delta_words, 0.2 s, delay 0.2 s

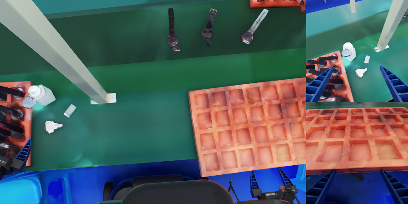R 427 1023 -83, -7 51 86, 100 1 8, 95. L -426 801 37, 24 56 79, 95 2 -30, 102. Camera 1040, 0 98 18, 100 0 0

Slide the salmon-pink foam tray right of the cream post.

R left 2 up 2 away 30 tipaway 0 open 1
